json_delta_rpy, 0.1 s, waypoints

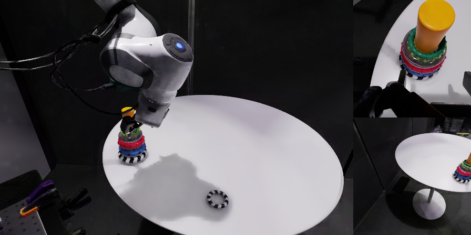R 476 9 142, 5 57 -82, 100 -7 0, 80. Camera 178 -483 491, 60 64 -48, 73 -69 -1

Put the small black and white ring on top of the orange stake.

{"arm": {"position": {"x": 5.6, "y": -52.0, "z": -11.4}, "rotation": {"roll": 0.4, "pitch": 0.5, "yaw": 0.6}}}
